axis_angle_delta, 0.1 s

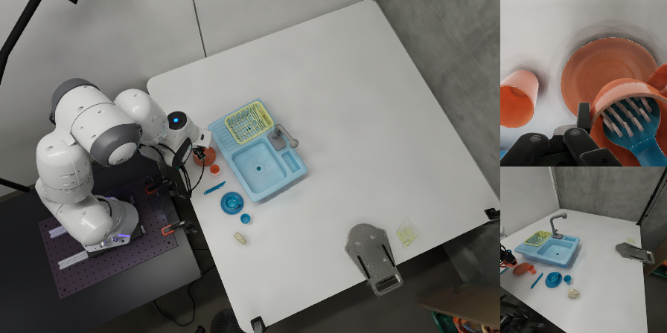R 372 157 105, 6 2 -100, -16 99 1, 58. Camera 380 -343 1449, 11 25 -96, 91 -42 0

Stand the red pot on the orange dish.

position: 1.1 -0.3 -4.6; rotation: -0.62 0.31 0.72 0.6; gripper: 1.8
